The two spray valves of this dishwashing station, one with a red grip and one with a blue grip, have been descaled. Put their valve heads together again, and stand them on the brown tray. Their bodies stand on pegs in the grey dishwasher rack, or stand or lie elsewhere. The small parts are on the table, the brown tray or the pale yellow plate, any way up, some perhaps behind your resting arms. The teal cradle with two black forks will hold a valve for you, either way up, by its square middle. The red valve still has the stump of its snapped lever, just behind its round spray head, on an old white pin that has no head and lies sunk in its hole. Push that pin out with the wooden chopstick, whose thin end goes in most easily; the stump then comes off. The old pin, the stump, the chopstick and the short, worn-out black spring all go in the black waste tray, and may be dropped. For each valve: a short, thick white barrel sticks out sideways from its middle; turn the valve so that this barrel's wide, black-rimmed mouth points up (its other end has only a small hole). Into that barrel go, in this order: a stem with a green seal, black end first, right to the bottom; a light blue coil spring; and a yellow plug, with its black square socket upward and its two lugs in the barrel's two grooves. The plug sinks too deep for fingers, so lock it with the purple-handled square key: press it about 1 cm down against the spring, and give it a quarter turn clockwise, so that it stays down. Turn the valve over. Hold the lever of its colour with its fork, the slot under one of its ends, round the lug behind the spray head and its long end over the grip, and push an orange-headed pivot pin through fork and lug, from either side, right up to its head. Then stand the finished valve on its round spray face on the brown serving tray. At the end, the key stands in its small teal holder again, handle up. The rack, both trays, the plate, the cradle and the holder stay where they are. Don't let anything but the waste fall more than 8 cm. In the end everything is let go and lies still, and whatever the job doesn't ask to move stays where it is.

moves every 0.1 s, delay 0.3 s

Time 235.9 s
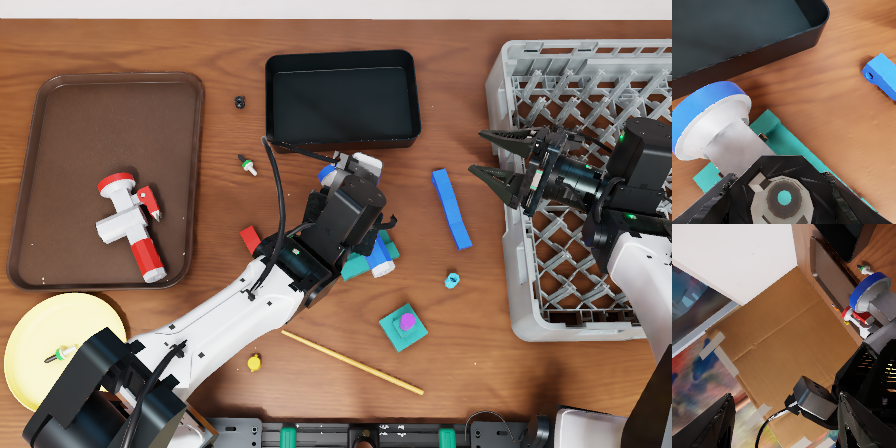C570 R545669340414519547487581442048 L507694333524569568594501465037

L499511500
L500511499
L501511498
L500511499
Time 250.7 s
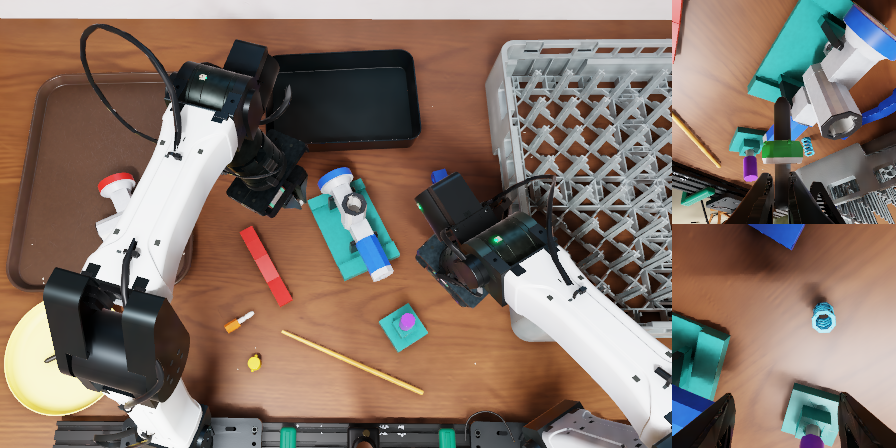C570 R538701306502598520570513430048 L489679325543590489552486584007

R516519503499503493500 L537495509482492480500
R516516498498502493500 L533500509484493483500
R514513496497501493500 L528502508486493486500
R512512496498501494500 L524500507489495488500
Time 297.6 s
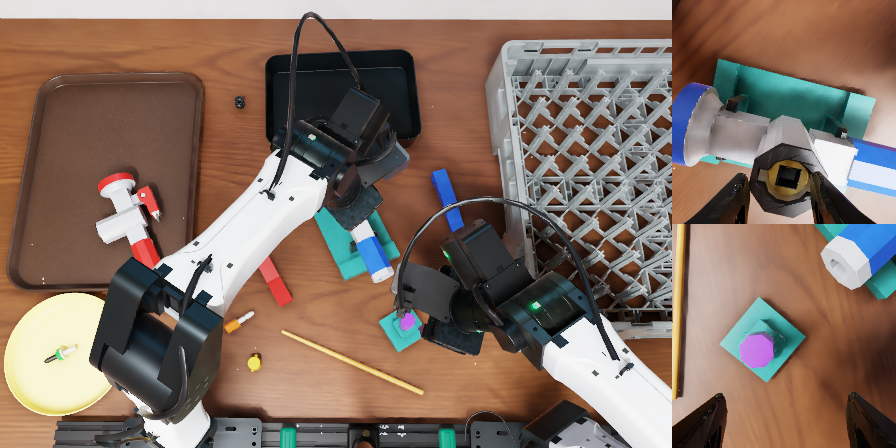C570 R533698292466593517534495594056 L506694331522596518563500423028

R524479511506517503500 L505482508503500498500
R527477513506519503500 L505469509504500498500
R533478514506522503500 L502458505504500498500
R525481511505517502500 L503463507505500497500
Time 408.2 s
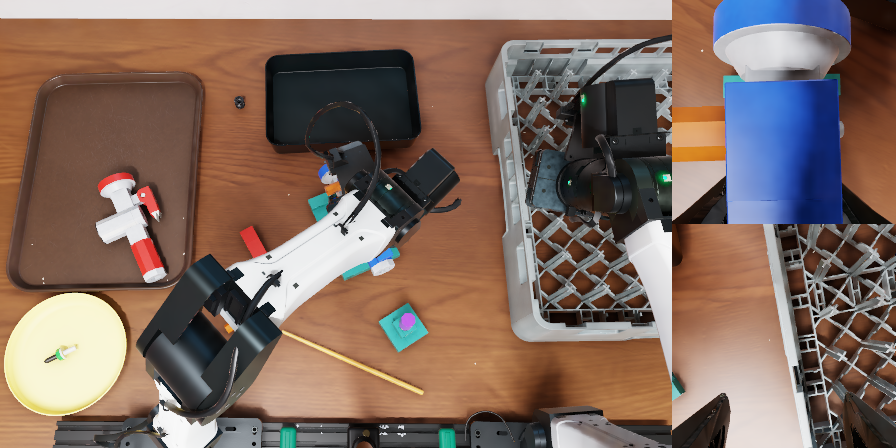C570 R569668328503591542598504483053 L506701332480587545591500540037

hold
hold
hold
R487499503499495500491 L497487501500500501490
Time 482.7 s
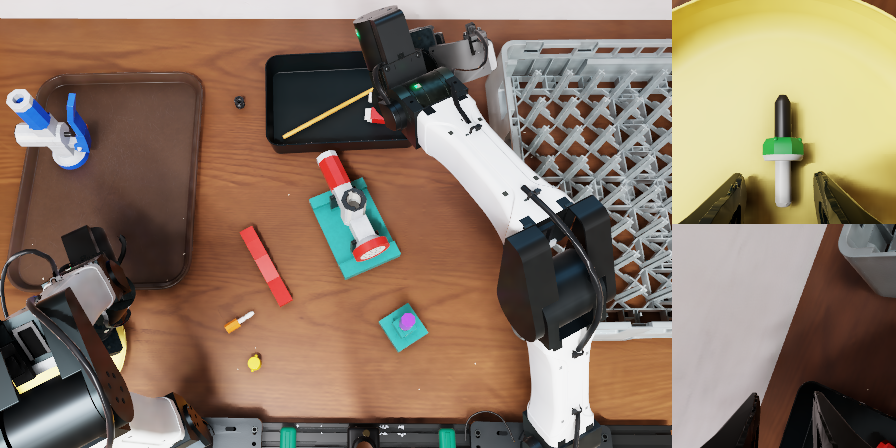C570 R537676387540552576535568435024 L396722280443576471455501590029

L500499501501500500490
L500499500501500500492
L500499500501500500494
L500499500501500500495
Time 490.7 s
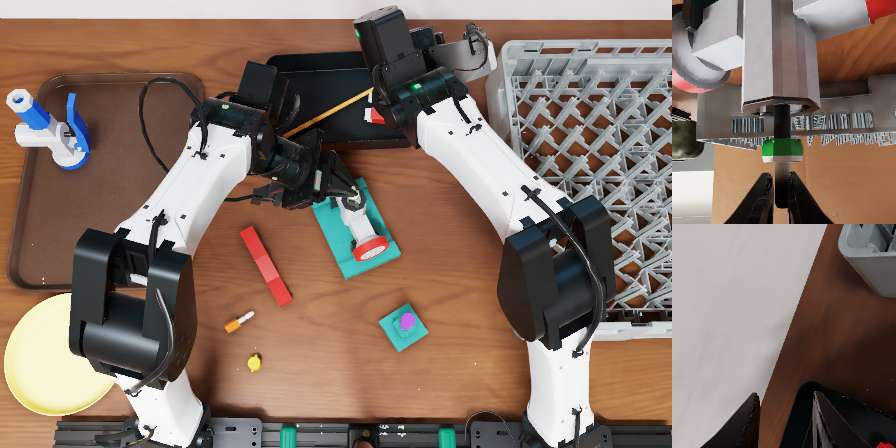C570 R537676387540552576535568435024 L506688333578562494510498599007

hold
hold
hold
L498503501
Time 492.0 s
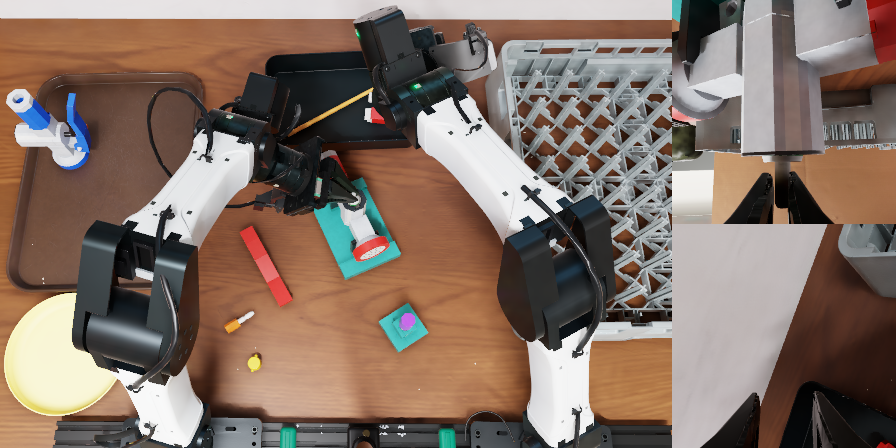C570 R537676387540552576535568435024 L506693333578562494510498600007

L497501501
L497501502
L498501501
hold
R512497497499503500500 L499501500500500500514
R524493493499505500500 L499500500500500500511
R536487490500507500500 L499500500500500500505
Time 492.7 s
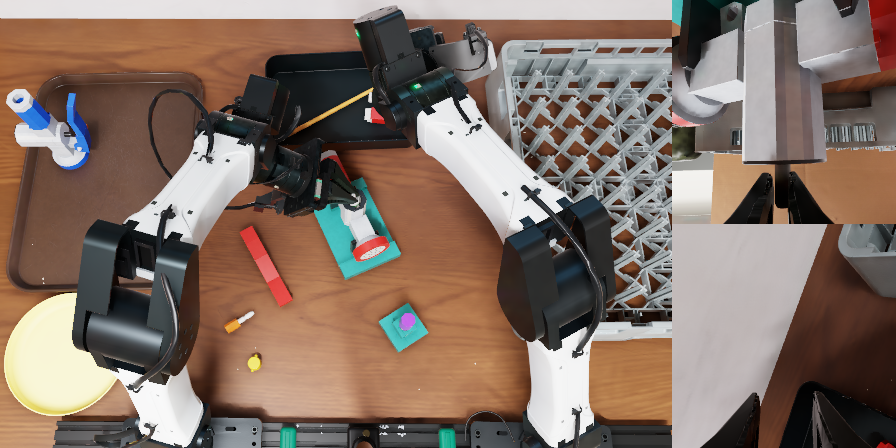C570 R537676387540552576535568435024 L506693333578562494509498600007

R544481486500507500500
R540473485501506500500
R538467485503506500500 L500489503502500500500
R538468484503506500500 L500479505505501499500
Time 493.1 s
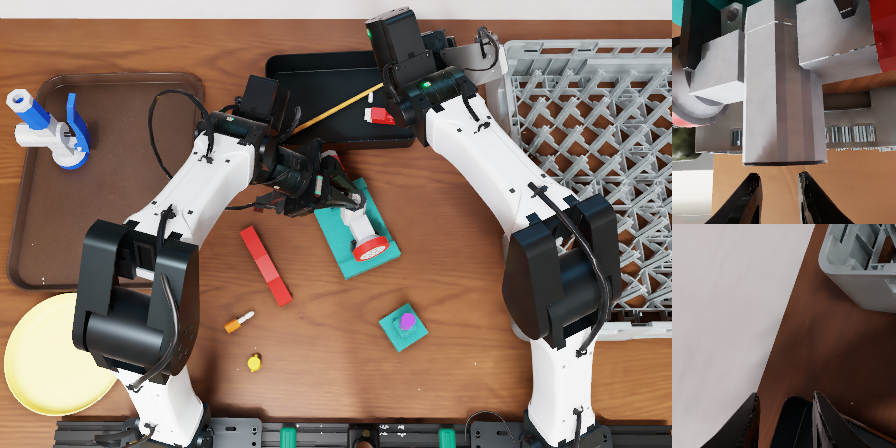C570 R546679385545554571532565431024 L506693333578562494509498600017

R536474484501506500500 L500473507507501499500
R538475484500506500500 L493462509508500499500
R539475484501506500500 L484454509508500500500
R535476484502505500500 L481452509510500500500
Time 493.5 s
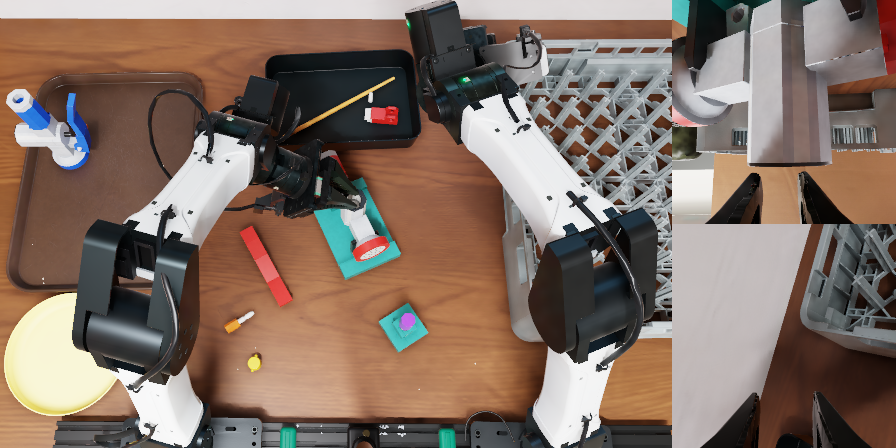C570 R558672381550554568526565429024 L506693332578562493509500600017

R534476484501504500500 L474464506511499503500
R531478484500504499500 L467479500509499506500
R532478484500503499500 L460490495506498509500
R525482487500502499500 L466494496506499508500
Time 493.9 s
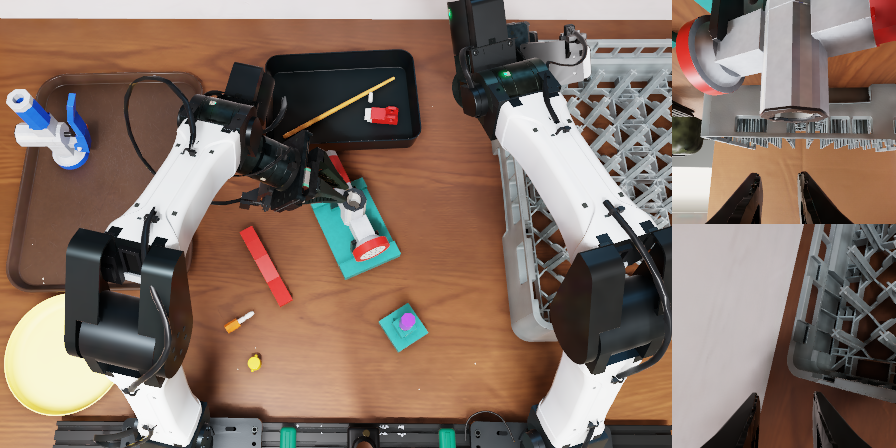C570 R570667378555554564521566427024 L500685332577563493508502600017

R514486490 L465497494505499509535
R504490493 L462499491504499510535
R500491494 L456500489504498512517
R500491494 L463498492505499511500
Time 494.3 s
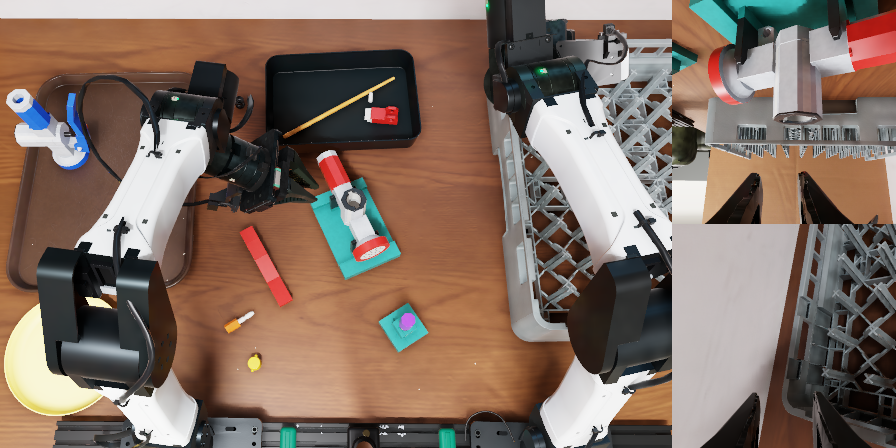C570 R579663376559553561517565426024 L489685330572569495504503600034

R500491494 L463499491504499511500
R500491494 L460500490503499512500
R500492495 L454502489502498513500
R500495497 L463500491503499511500
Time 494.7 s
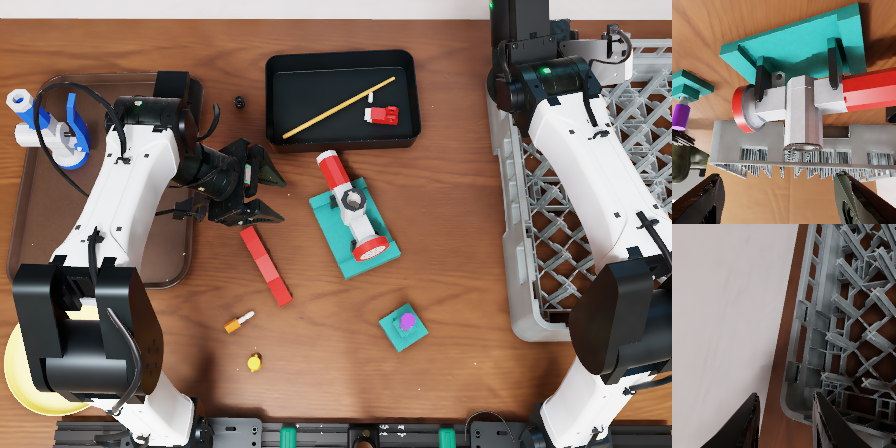C570 R579663375559553561518565426024 L479686328566575497499504600051

L462500490503500512500
R500502500 L460500488502499512500
L454501487502498514500
L462500489502499512500
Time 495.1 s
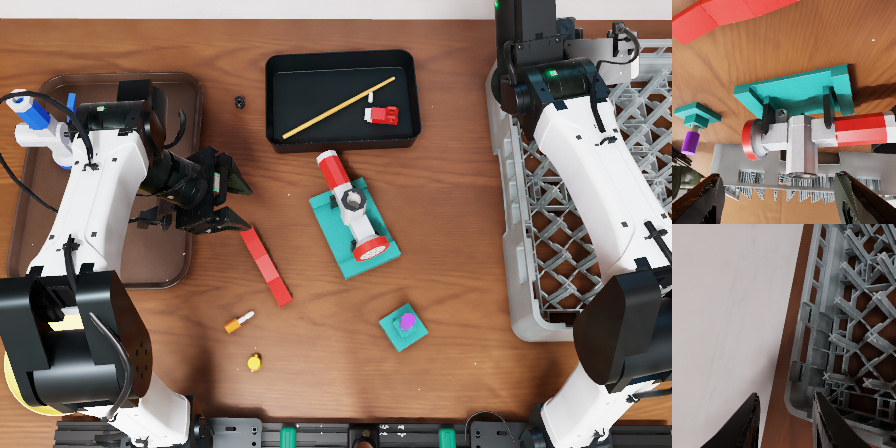C570 R579661374558553562519566427024 L467688325559581499494506600051

L462500489502500512500
L459501488501500513500
L454502486500499514500
L463500487501500512500
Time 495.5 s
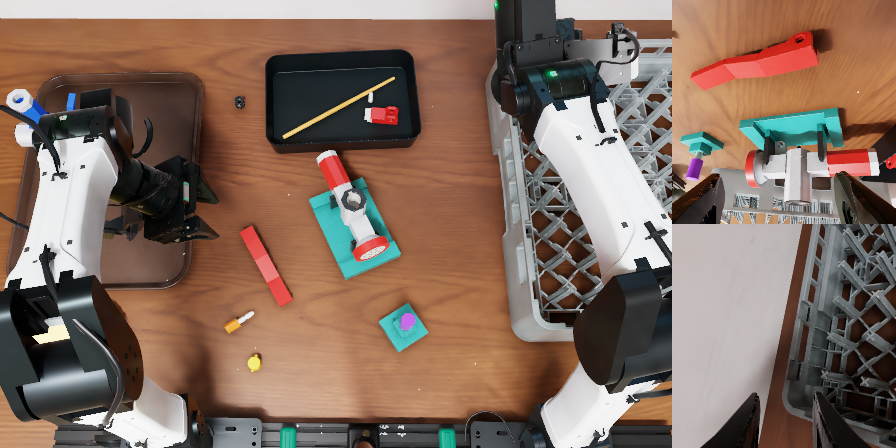C570 R579661374558553562519565427024 L453690323550587500489506599051

L462500488501500512500
L459499489500500513500
L453500489500499514500
L460499492500500513500
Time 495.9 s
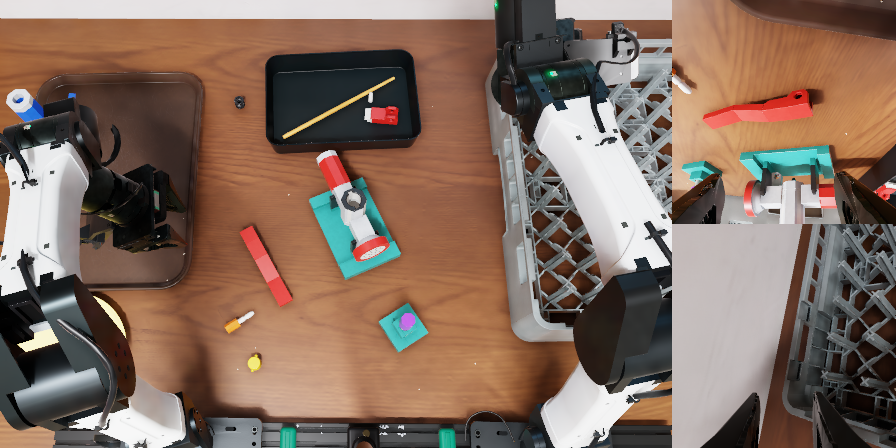C570 R579661374558553562519565427024 L442692320542591501484506599051

L459499493500500513500
L456499493500500514500
L450500494500499515500
L457499497500500513500
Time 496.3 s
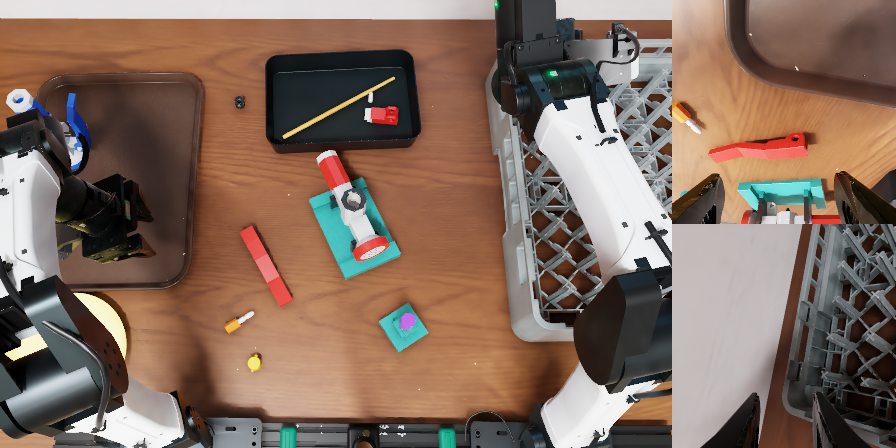C570 R579661374558553562519565427024 L430694317533594501479507598051

L456499497500500513500
L452498497500499515500
L446498495500499516500
L455497496500500514500
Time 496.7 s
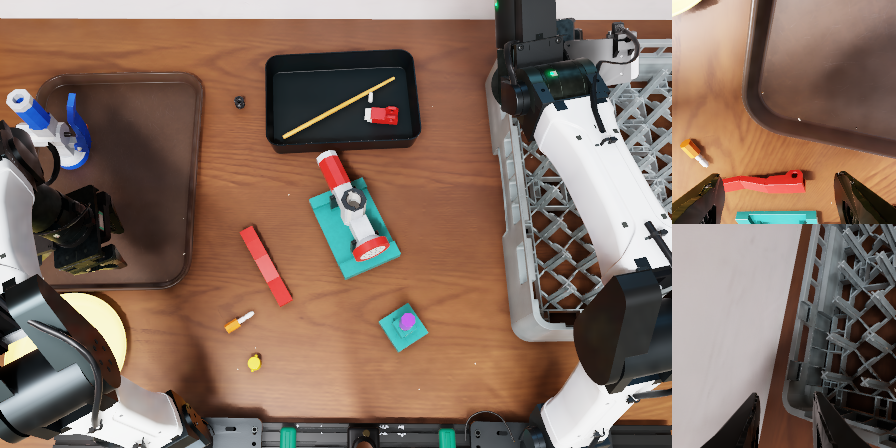C570 R579661374558553562519565427024 L420695313526597499475508597051

L454497496499500514500
L451496496499499515500
L445496495499498516500
L453495495499499514500
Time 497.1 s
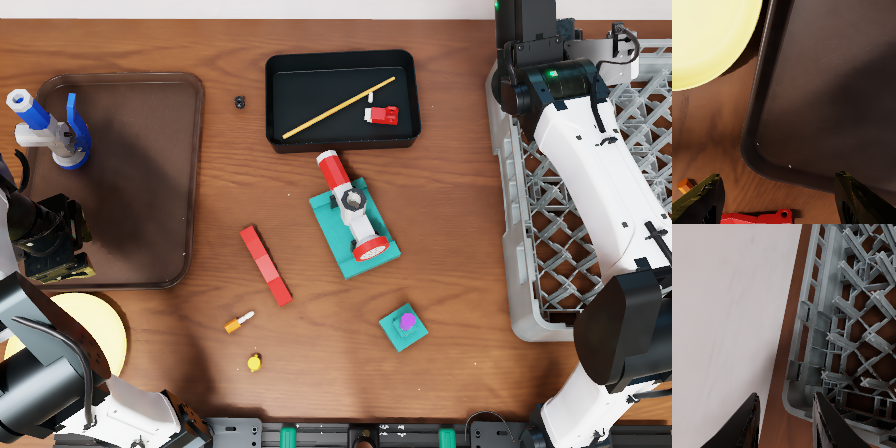C570 R579661374558553562519565427024 L408697311516599498470506595051

L453494495499500515500
L451494495499499515500
L445494493498498516500
L453493493498499514500
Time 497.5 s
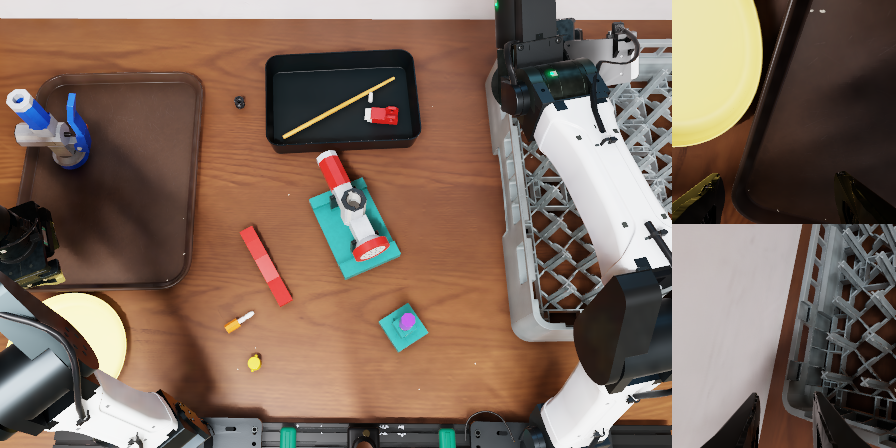C570 R579661374558553562519565427024 L396699308506600498466504594051

L454495492497499514500
L452496491497499514500
L447498489496498515500
L454496489496498513500
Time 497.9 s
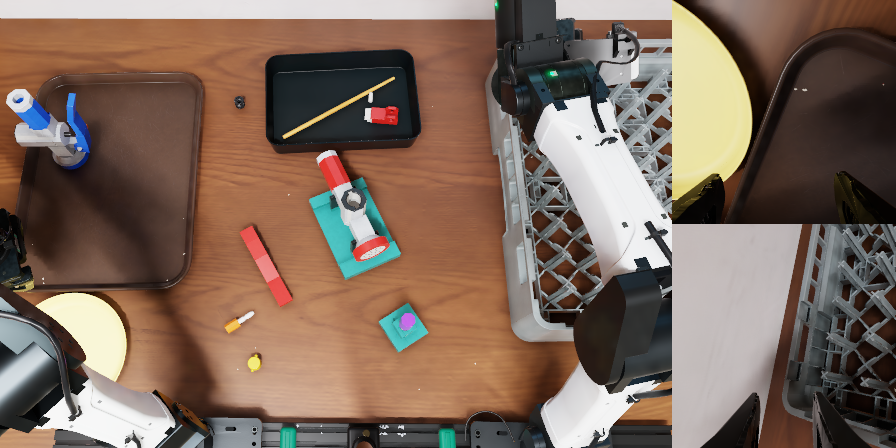C570 R579661374558553562519565427024 L383700306496600497461502592051

L461498489495499512500
L465499491496499511500
L467500491496500510500
L472500491496500508500
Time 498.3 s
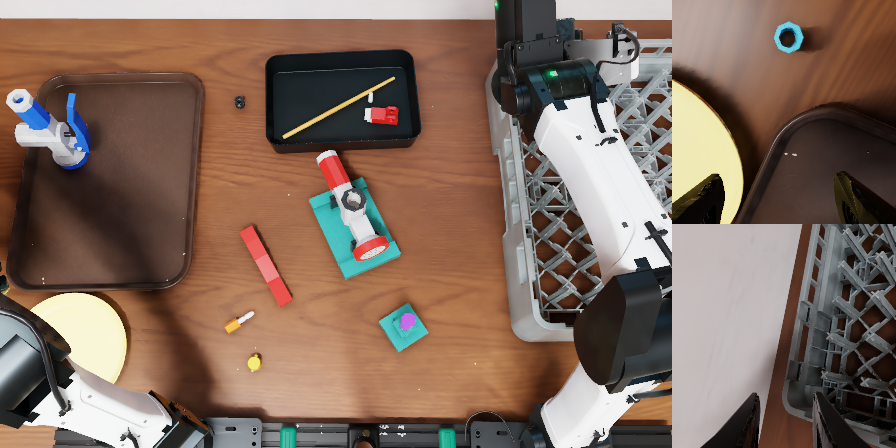C570 R579661374558553562519565427024 L372703303487599494458500591051

L476499492496500507500
L481499494497500506500
L484500496497501505500
L486501496498501505500
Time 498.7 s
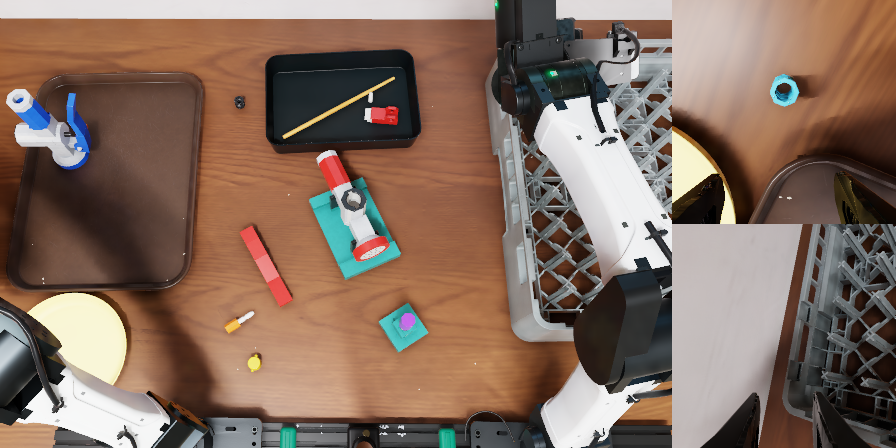C570 R579661374558553562519565427024 L366706300482598491456500590051

L488503495497501504500
L490504493497501503500
L492507492496501502500
L493505492496501502500
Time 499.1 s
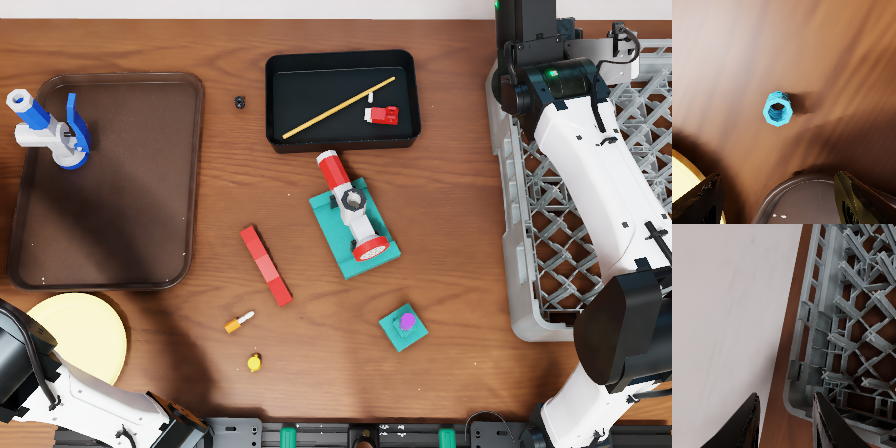C570 R579661374558553562519565427024 L362707300479598492455498589051

L495503493496501502500
L495500493496501502500
L494500493497501502500
L494500494497501502500
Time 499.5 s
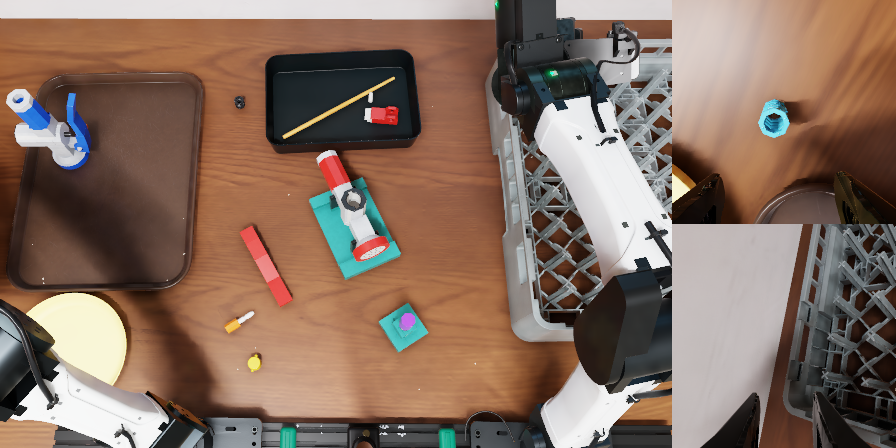C570 R579661374558553562519565427024 L362709300479598492455498589051

L494500494497501502500
L496500495497501502500
L497500497
L498500498
hold
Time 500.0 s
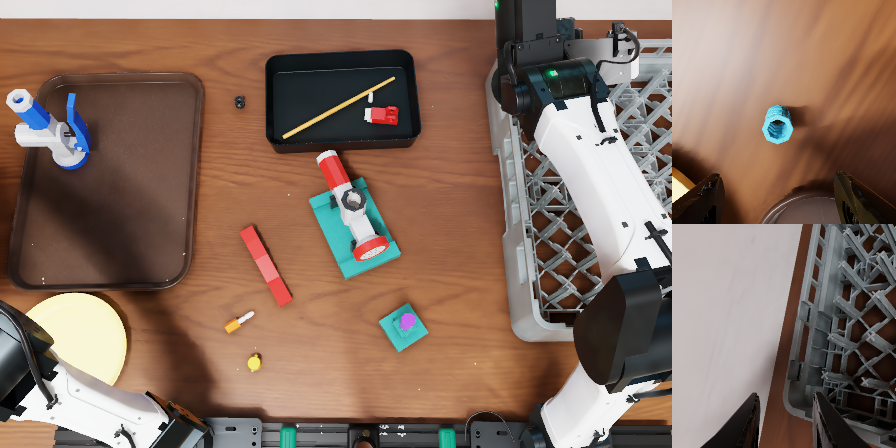C570 R579661374558553562519565427024 L361709299479597490456499590051

hold
hold
hold
L499507500
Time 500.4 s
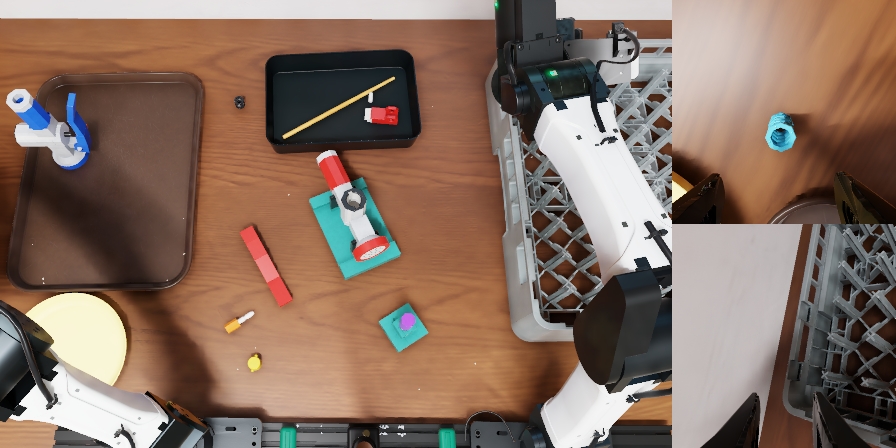C570 R579661374558553562519565427024 L360709298477597489456500590051

L498513500501500499500
L498517498
L499517497
L499513499
L500510500
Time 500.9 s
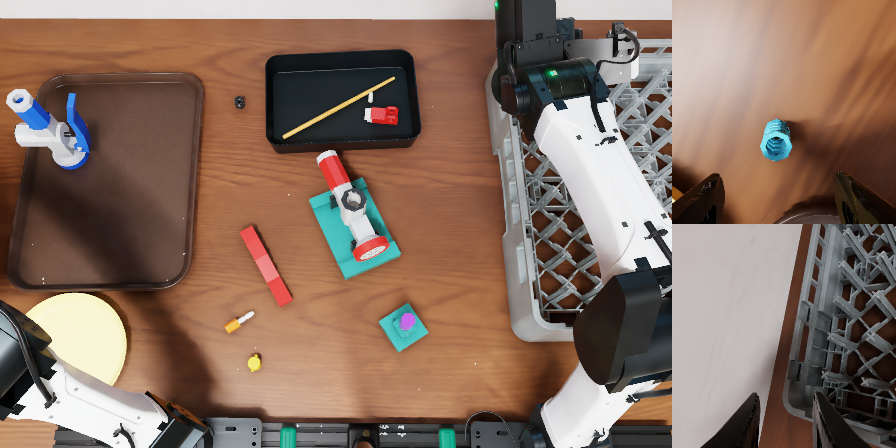C570 R579661374558553562519565427024 L359712298477597489456500590051

L500508500
L500508500
L500509500
L500508500
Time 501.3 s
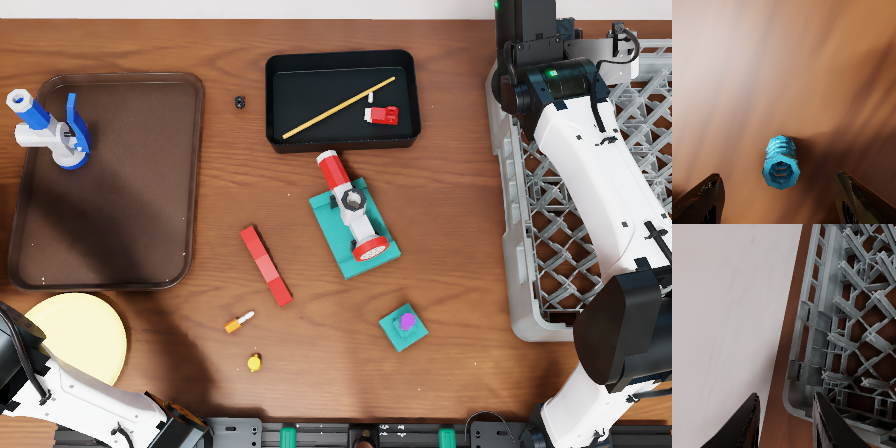C570 R579661374558553562519565427024 L359716297477597489456500590051

L501505500
L501502501
hold
L501500502
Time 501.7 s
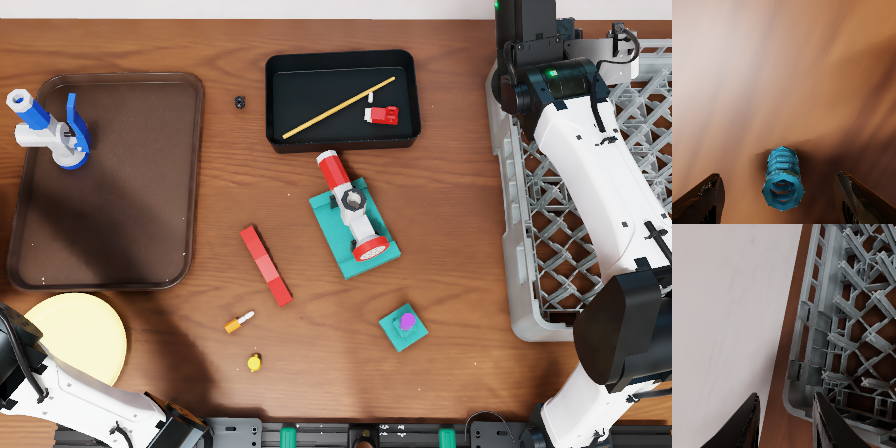C570 R579661374558553562519565427024 L358718297477597489456500590051

L501500502
L501500502
L501500502
L501500502
L501500502
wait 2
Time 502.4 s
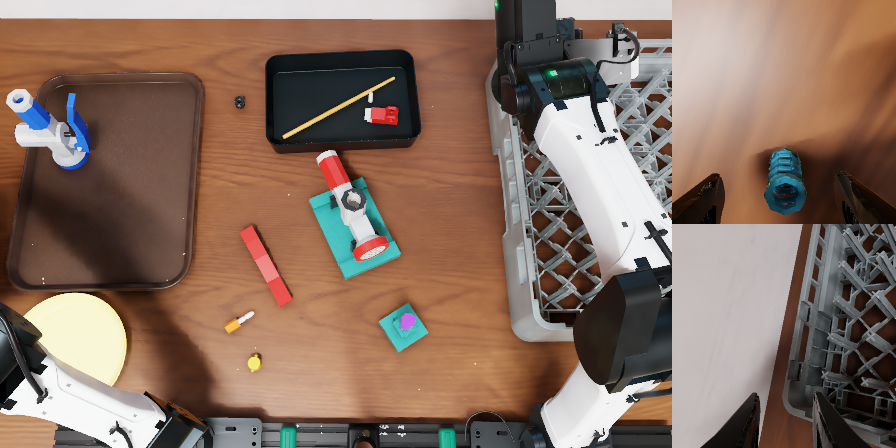C570 R579661374558553562519565427024 L358719297478597489456500590051

hold
L500500500500499500494
L500499500500499500494
L500499500500499500488
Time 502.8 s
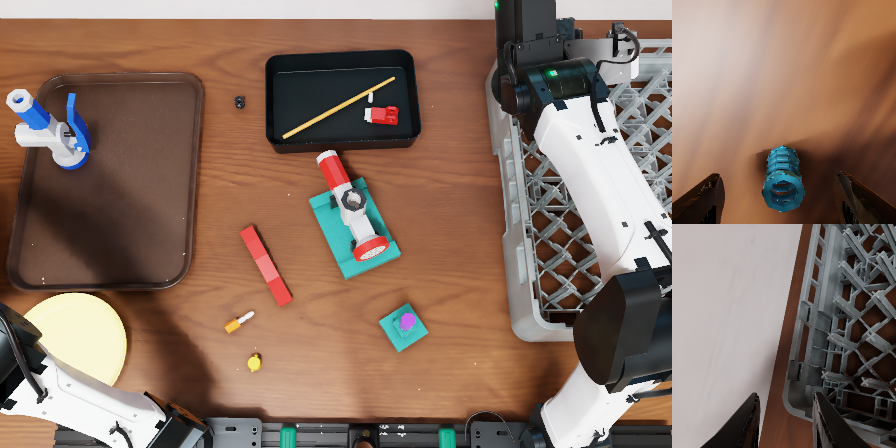C570 R579661374558553562519565427024 L358719297478597490456500590051

L500499500500499500488
L500500500500499500488
L500499500500499500488
L500499500500499500488
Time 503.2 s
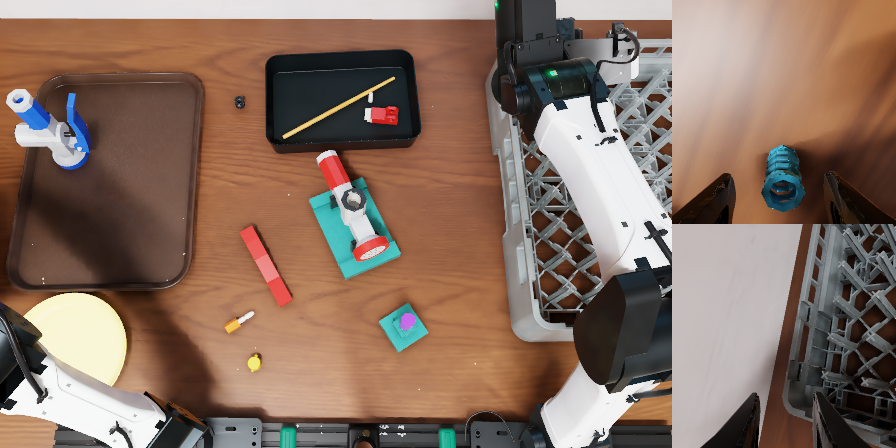C570 R579661374558553562519565427024 L358719297478597490456500590036

L499499500500500500488
L499499500500500501488
L499499500500500501490
L500500500500500500490
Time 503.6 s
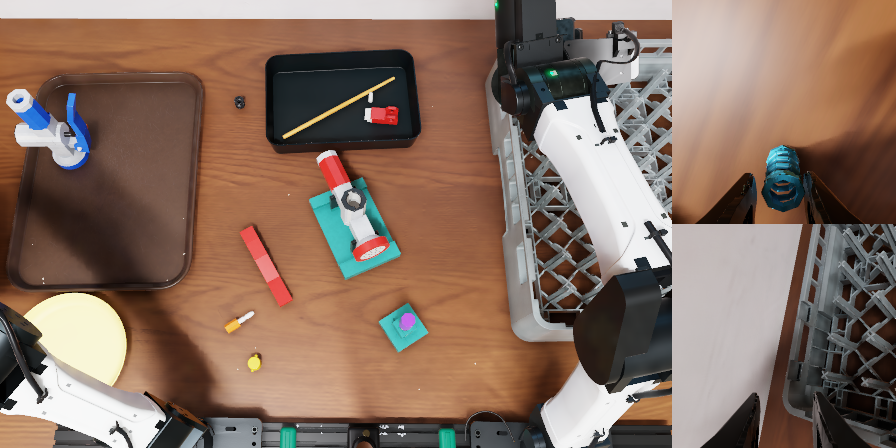C570 R579661374558553562519565427024 L358719297478597490456500590019

L500500500500500500494
L500499500500500500494
L500500500500500500494
L500499500500500500504
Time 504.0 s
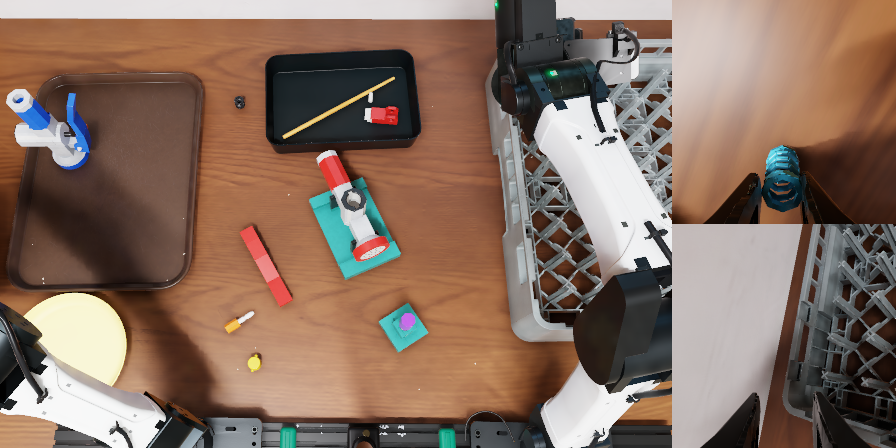C570 R579661374558553562519565427024 L358719297478597490456500590018

L500500500
hold
L499477504501501502500
L498455508502502505500
L508450512503506506500
L515448516505509507500
L528455515503512505500
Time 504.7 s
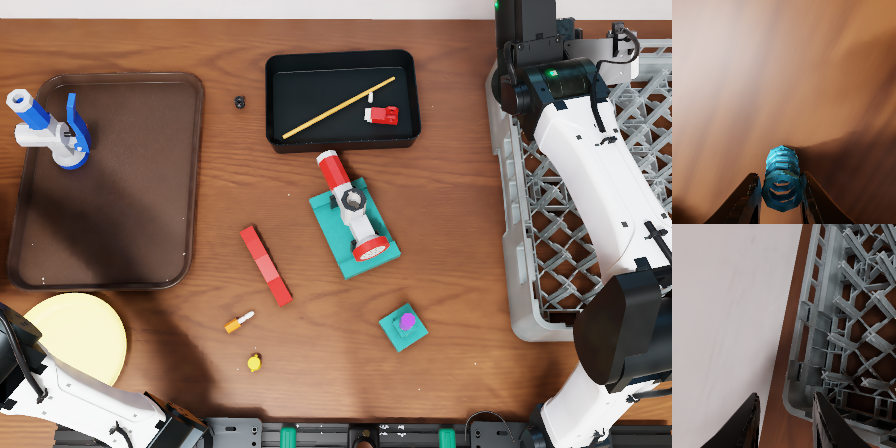C570 R579661374558553562519565427024 L360718296482598487456504590018

L528471510501511503500
L533479507500512501500
L537481506500513500500
L541477508500515501500
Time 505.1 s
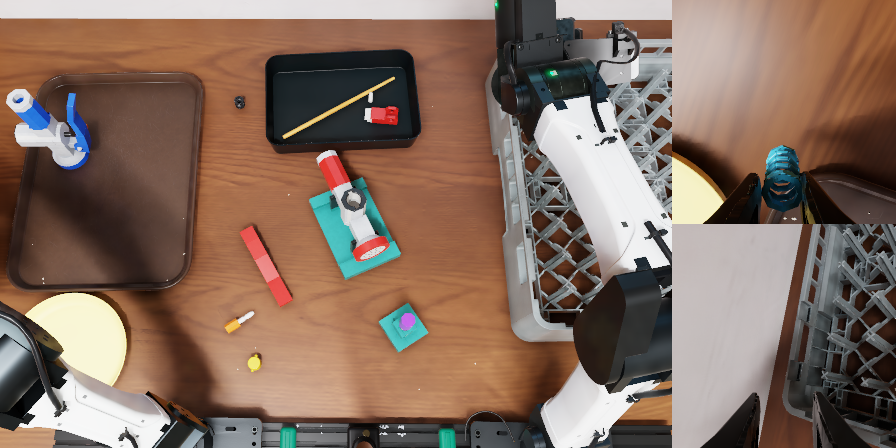C570 R579661374558553562519565427024 L365705299476597492462498592018

L532478509501513502500
L532480509501513501500
L537482508500514501500
L543482508500516500500
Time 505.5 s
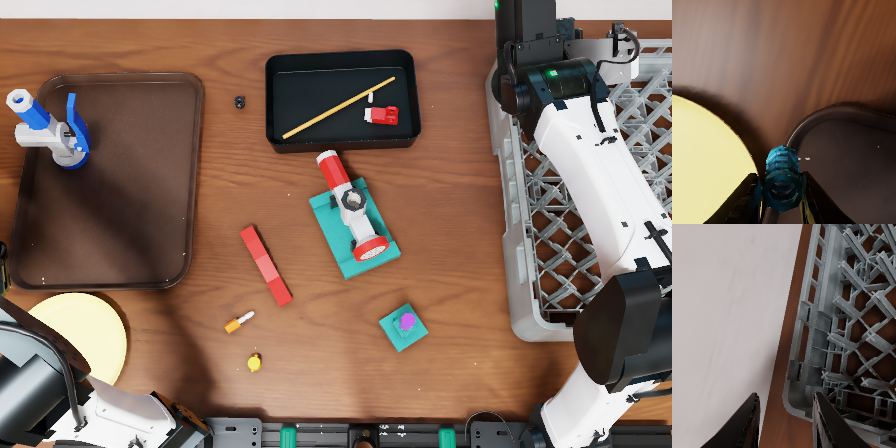C570 R579661374558553562519565427024 L375700302476597494472499596018

L534483507501513501500
L533484507502513501500
L537485507501513501500
L544484508501515500500
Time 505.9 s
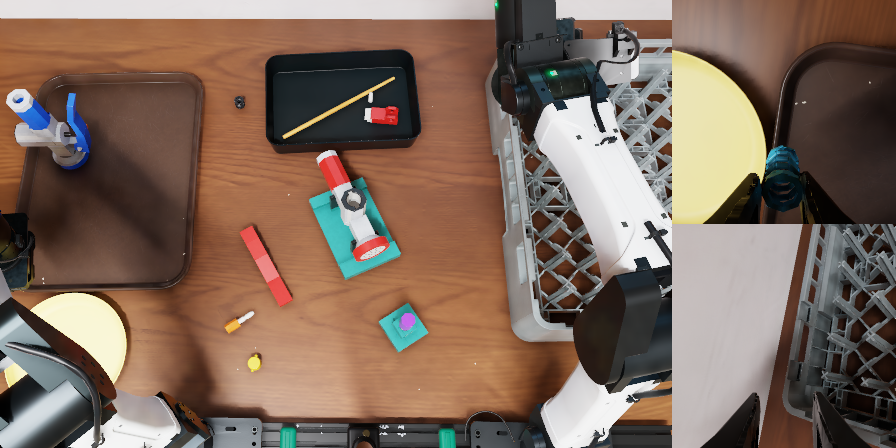C570 R579661374558553562519565427024 L386695305475597497484499599018

L534486506501512501500
L534487506501511501500
L538488505501512500500
L543487506501513500500
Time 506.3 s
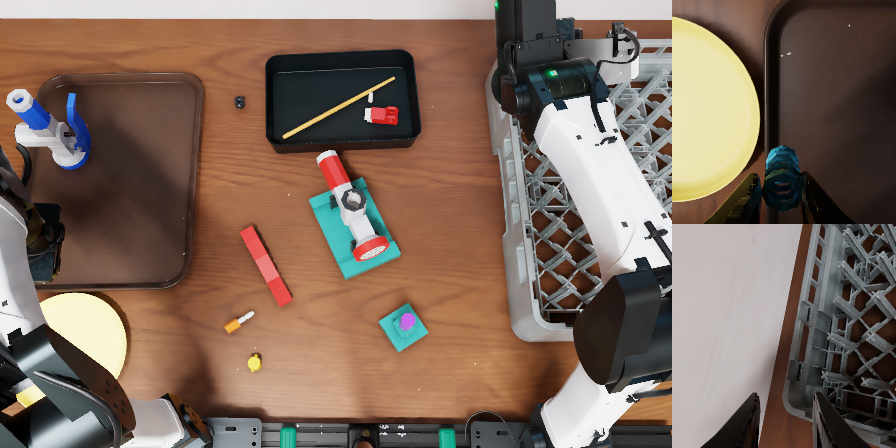C570 R579661374558553562519565427024 L399690308475597501499498600018

L533488504502510501500
L532488506502509501500
L535487507502510501500
L541484509503512501500
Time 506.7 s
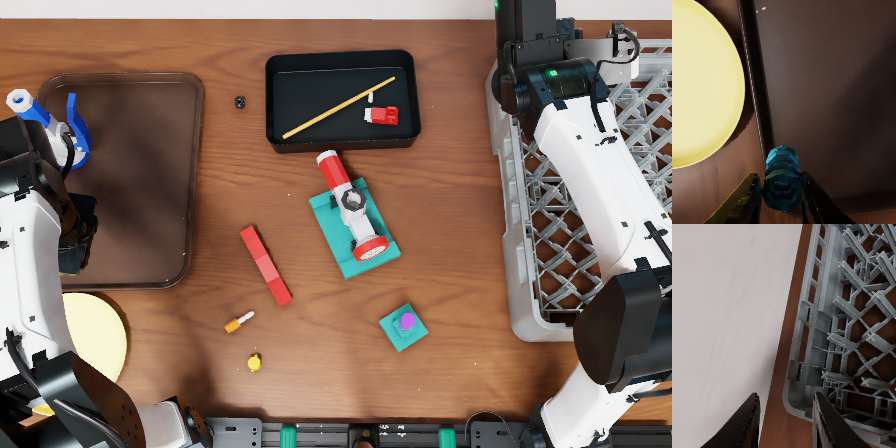C570 R579661374558553562519565427024 L409687311475597504511499599018

L531482509504509501500
L531481511505509501500
L534480514505510501500
L540479517506513501500
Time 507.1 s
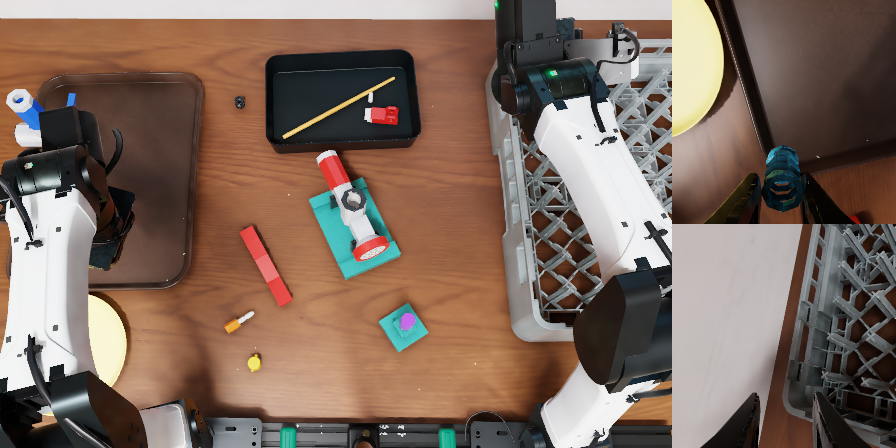C570 R579661374558553562519565427024 L421686312477597505524500597018

L531481514505510501500
L531484513504509501500
L535487513503510501500
L541489515502512501500
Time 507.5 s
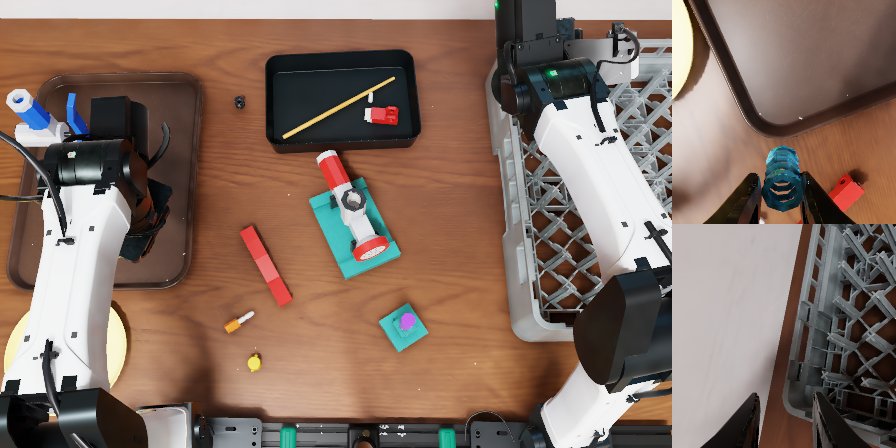C570 R579661374558553562519565427024 L434682316478597510537499593018

L532490512502509501500
L532489512503509501500
L535488512503511501500
L542488514504513501500
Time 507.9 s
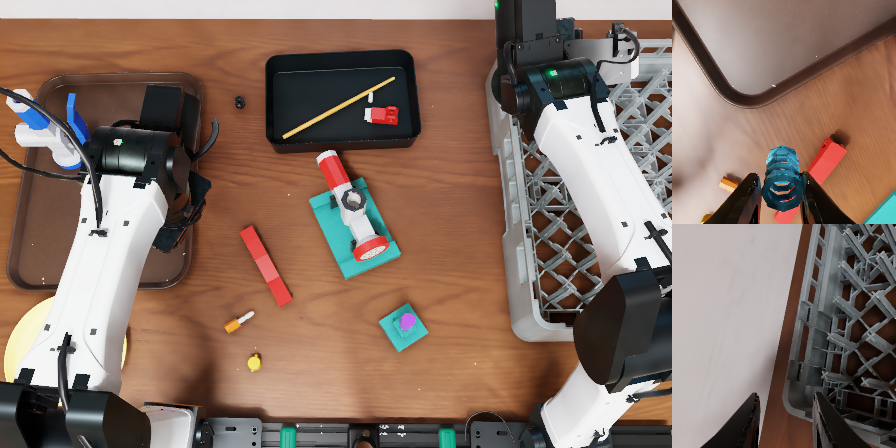C570 R579661374558553562519565427024 L447680319480597512549499587018

L532489511503510501500
L532488511504509500500
L535486513504510499500
L541485515505513499500
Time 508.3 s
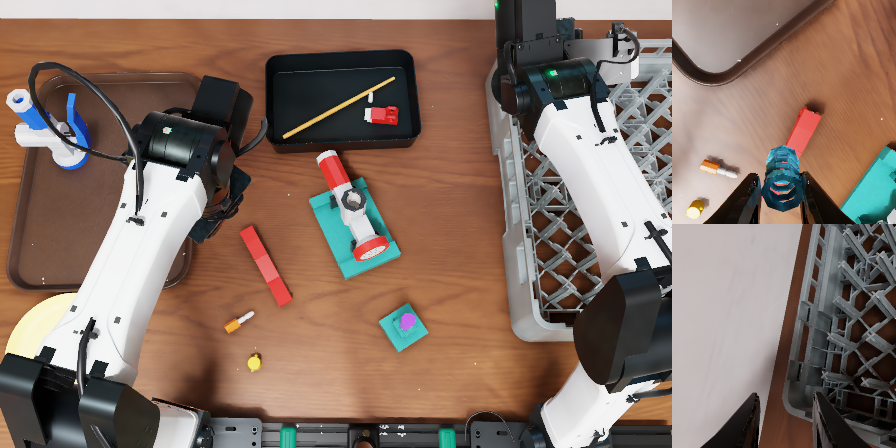C570 R579661374558553562519565427024 L459679322482597515560499580018

L534488512504511499500
L534488510504511498500
L538487511504511498500
L544486513504513497500
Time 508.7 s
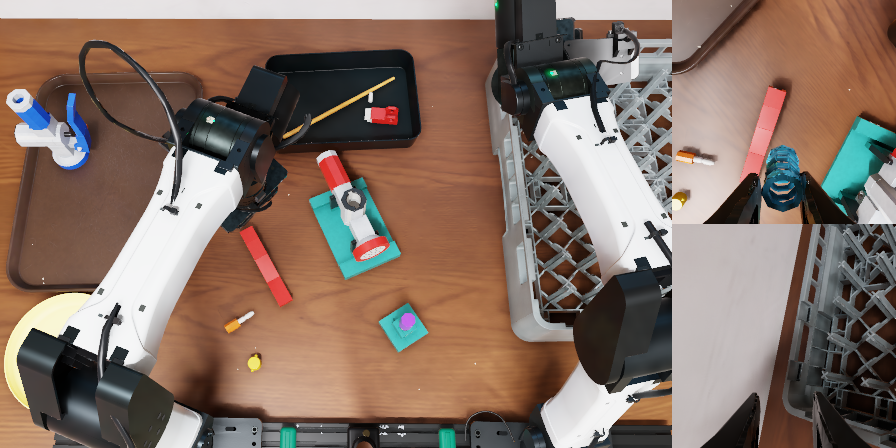C570 R579661374558553562519565427024 L468677325484597518567497574018

L537489510503511497500
L537492508502512498500
L541495508502514499500
L548496509502516499500
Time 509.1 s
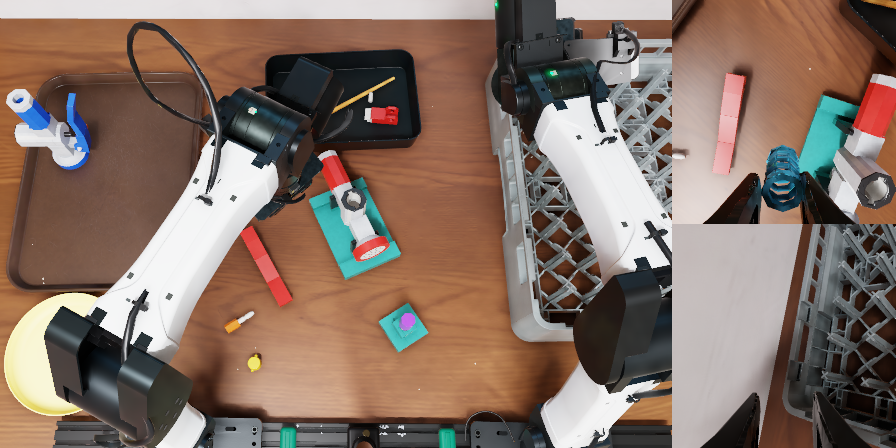C570 R579661374558553562519565427024 L481675330488597523575493566018

L538497506501514499500
L535503505500514500500
L533507504500514501500
L534511503500514501500
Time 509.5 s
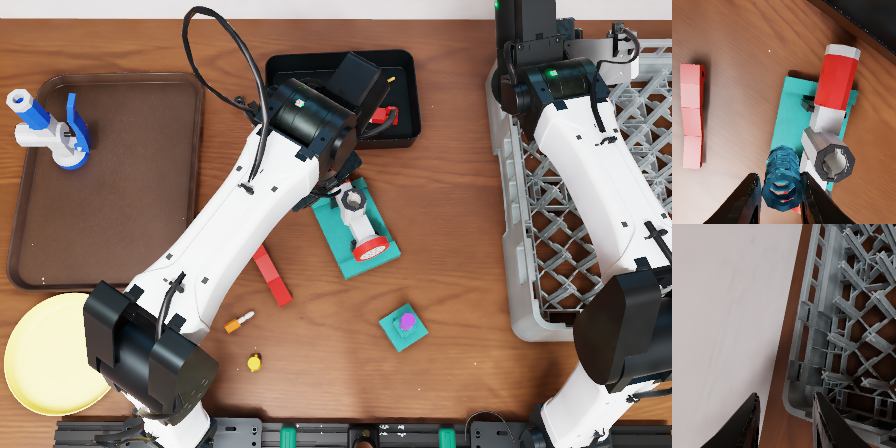C570 R579661374558553562519565427024 L492675332491597524581493558018

L530510502499513502500
L526505504501511500500
L518504504502508500500
L512504502502506500500
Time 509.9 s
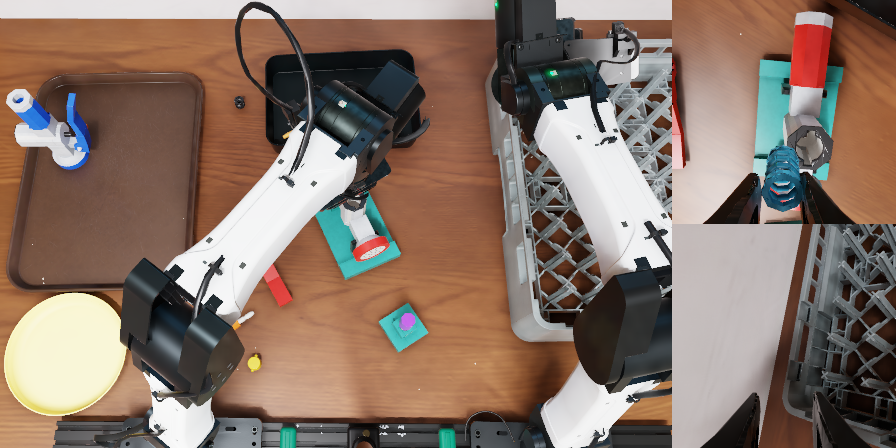C570 R579661374558553562519565427024 L500680332491597522587497549018

L509504502502505500500
L507507500501505501500
L505510498500505502500
L503513496499505503500
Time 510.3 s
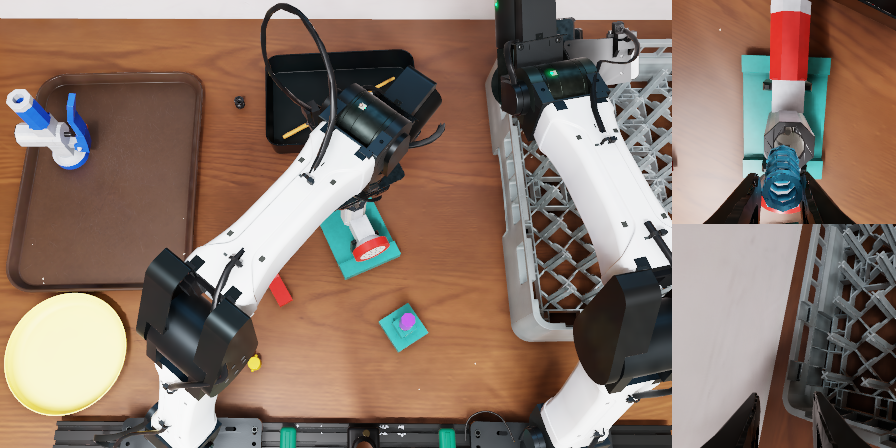C570 R579661374558553562519565427024 L504683333492597522589498545018

L503514496499504503500
L503512497499504503500
L503508498499504502500
L503506498500504502500
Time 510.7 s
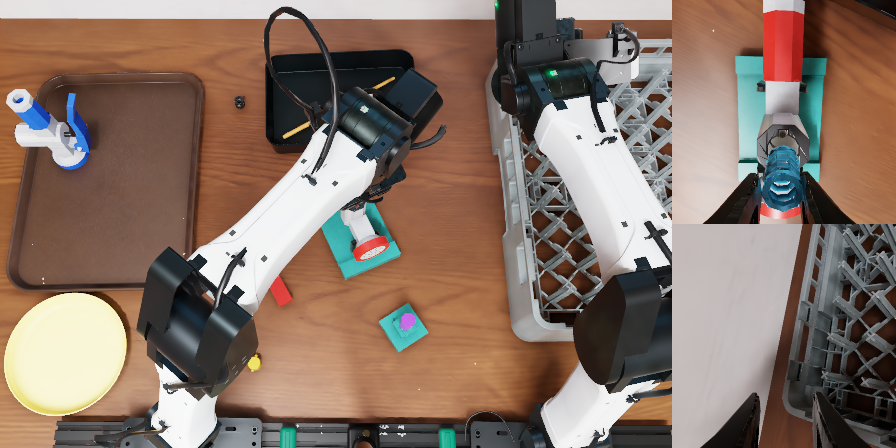C570 R579661374558553562519565427024 L505684333492597523590497544018

L503504498500504502500
L502504498500504502500
L502504498500504502500
L502504498500503502500
